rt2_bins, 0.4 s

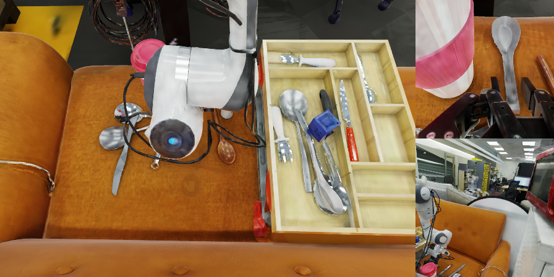R 346 -2 35, -70 12 -70, 18 98 -1, 31. Camera 776 -18 634, -45 7 -89, 17 99 0

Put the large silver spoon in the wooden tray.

0 128 128 128 129 128 127 255
